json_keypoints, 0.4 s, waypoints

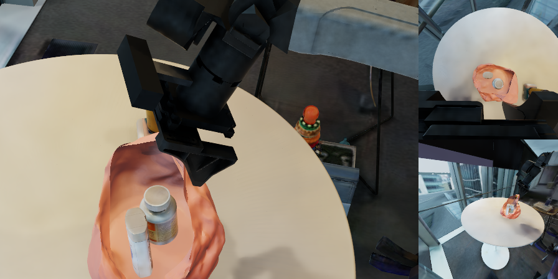R 454 55 228, 40 31 -86, 62 -78 0, 72. Camera 240 508 818, 26 -62 -74, -92 -39 0
{"arm": {"points": [406.3, 17.2, 331.2, 425.3, 90.7, 227.6, 482.6, 18.9, 227.9]}}

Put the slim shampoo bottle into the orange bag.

{"arm": {"points": [408.5, 18.1, 327.4, 426.4, 91.9, 223.4, 484.6, 18.6, 223.4]}}
